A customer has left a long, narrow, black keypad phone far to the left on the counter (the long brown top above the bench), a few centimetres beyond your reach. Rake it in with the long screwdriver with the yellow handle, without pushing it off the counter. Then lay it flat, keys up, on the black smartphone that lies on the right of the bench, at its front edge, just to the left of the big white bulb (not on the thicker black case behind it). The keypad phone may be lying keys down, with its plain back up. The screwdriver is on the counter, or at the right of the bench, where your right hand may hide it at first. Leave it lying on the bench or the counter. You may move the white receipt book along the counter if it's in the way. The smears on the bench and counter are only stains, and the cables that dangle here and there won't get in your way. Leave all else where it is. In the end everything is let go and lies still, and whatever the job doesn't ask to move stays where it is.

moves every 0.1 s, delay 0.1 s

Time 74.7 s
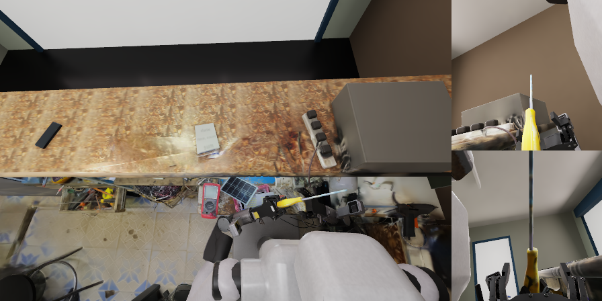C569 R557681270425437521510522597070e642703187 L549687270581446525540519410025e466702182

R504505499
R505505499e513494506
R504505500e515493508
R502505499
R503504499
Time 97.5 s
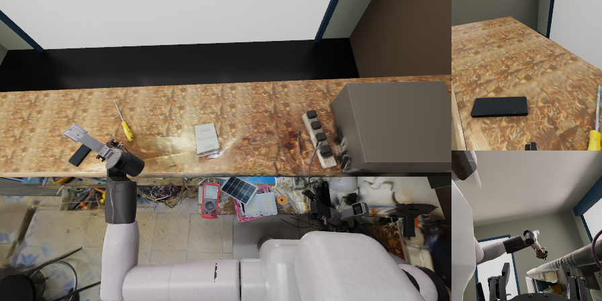C569 R563686268425437521509522597070e653698193 L372674323429554545553499585000e425652216

L494505496499496501500
L496505496
L499503499
L500503499
L500503499
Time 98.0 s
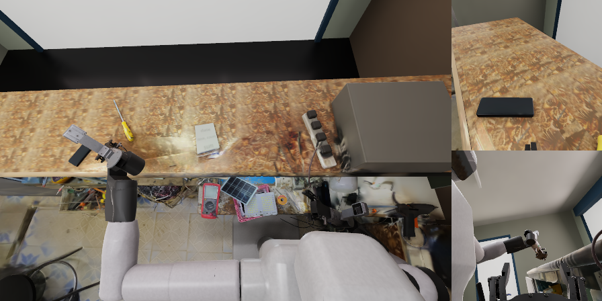C569 R563686268425437521509522597070e653698193 L370674322427554542549500587000e425651217

L500503499
L500503499
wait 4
L488507507
L477514514
L480511510
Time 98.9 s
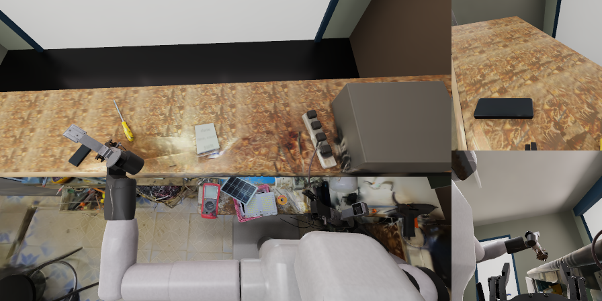C569 R563686268425437521509522597070e653698193 L369676323427554542550500587000e425650218

L480511510
L475514515
L479511509
L483507507
L483506510
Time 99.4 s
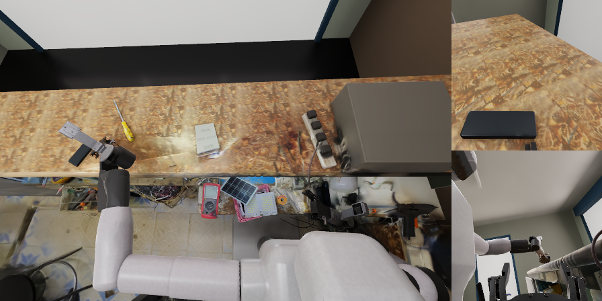C569 R563686268425437521509522597070e653698193 L357683330427554541549500587000e425642226

L481503510
L482501509
L480499510
L478500510
L476500507
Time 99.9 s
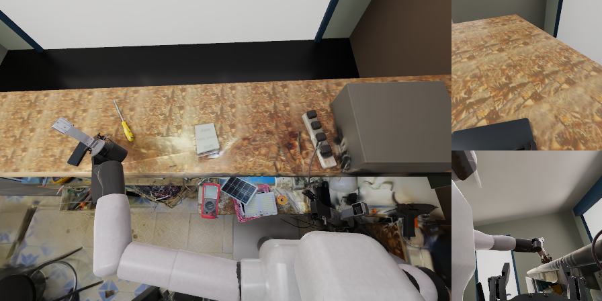C569 R563686268425437521509522597070e653698193 L348684335427554542549500587000e427637235

L476500504
L476500502
L477499501
L479499499
L482499497
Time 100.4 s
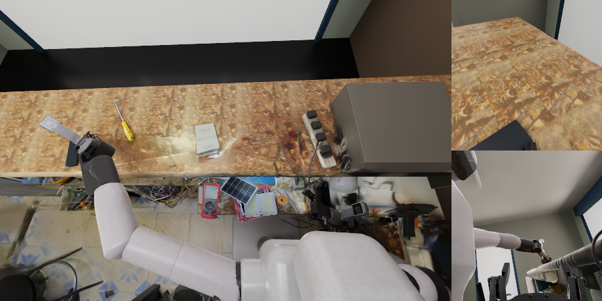C569 R563686268425437521509522597070e653698193 L336685337427554541549500587000e430636244

L498485494500500500540e495502488
L513470491500500500540e489498471
L515474485504509499540
L509485477504517499540
L504495466504517498528
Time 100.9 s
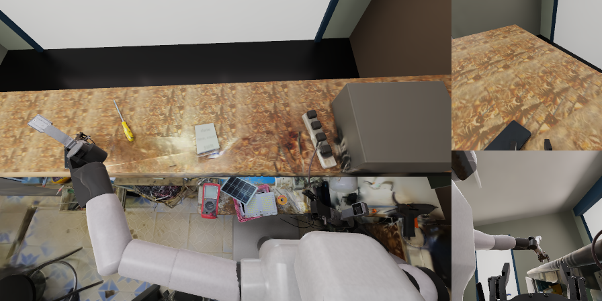C569 R563686268425437521509522597070e653698193 L337677331429553546556504582048e427639233

L506492470505517498515
L506490471505518498500
L504490469504517499500
L501493481504509499500
L501494483503508499500
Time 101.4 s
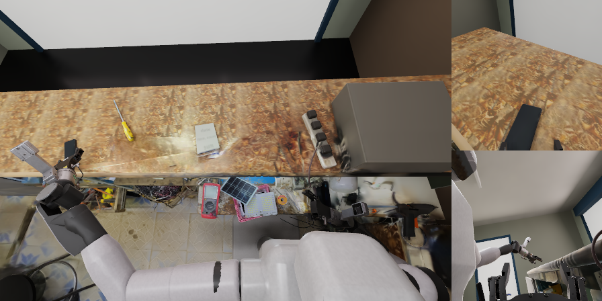C569 R563686268425437521509522597070e653698193 L339675315447552567579501561069e426657211

L504494481501511501500
L500497477501509500500
L500498487501505500500
L499498490501504500500
L501498490500506500500
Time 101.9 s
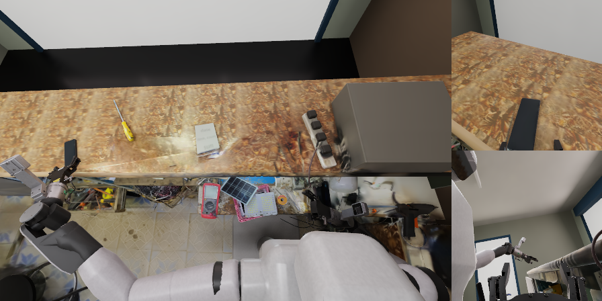C569 R563686268425437521509522597070e653698193 L340673308458550575587500549069e427660205

L499498488500505500500
L499498490501504500500
L499499491501503500500
L499499492500503500500
L500498492500503500500
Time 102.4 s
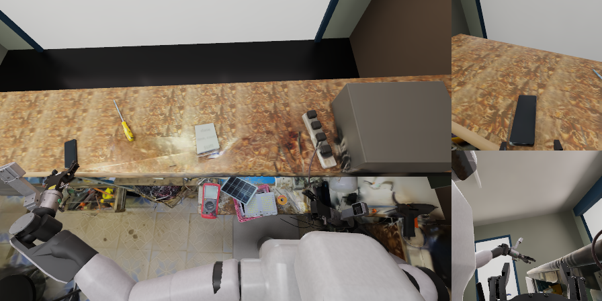C569 R563686268425437521509522597070e653698193 L341672303465550579591500541069e427660203

L500498492500503500500
L499499495
L499500497
hold
hold
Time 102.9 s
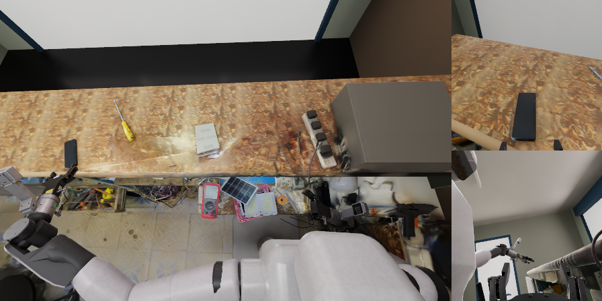C569 R563686268425437521509522597070e653698193 L340672301467550580592500538069e427659203

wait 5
L494508508500502500500
L488516515500504500500
L484522517499504500500
L483522516499504500500
L486520519
L487519521
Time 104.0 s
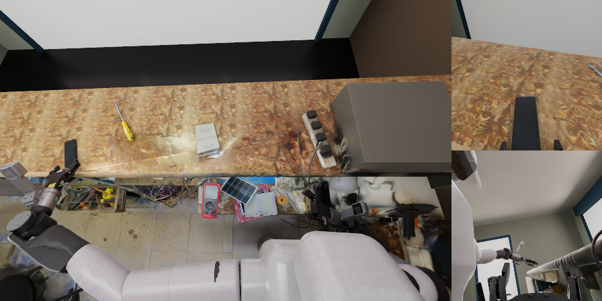C569 R563686268425437521509522597070e653698193 L336679310474548584595498531069e425651214

L490516515497499501500
L492515505495499503500
L495510499496499502460
L497504499498500501460
L498500500500500500460
